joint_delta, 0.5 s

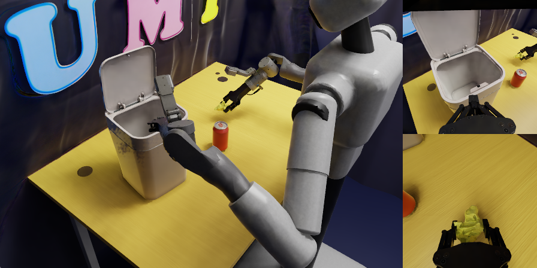R joints 18 29 -15 -75 -1 25 53, 522 -187 78, 46 60 -66, 79 -61 0, 47. L joints 27 45 -53 -124 -40 51 -53, 383 343 372, 77 -50 -40, -55 -84 1, 0. Camera -201 900 956, 48 -62 -62, -79 -62 0

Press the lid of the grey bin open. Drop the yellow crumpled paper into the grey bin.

R496485492350496563487475
